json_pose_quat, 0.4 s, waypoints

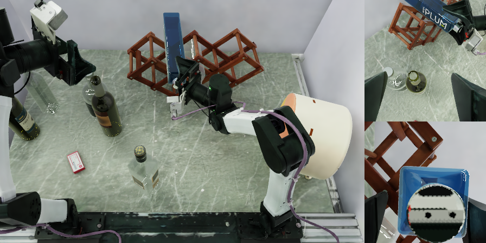R 458 -17 209, 59 81 -3, 2 2 100, 86. L 316 225 419, 69 -63 -35, -67 -74 1, 87. Camera -180 -4 949, 51 -3 -86, -1 -100 3
{"right": {"position": [0.458, -0.017, 0.209], "rotation": [0.217, 0.222, 0.682, 0.663], "gripper": 0.086}, "left": {"position": [0.316, 0.225, 0.419], "rotation": [0.209, 0.768, -0.295, 0.528], "gripper": 0.087}}

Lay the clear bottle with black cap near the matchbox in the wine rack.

{"right": {"position": [0.346, -0.036, 0.217], "rotation": [0.157, 0.280, 0.673, 0.666], "gripper": 0.087}, "left": {"position": [0.212, 0.149, 0.357], "rotation": [0.295, 0.694, -0.482, 0.446]}}
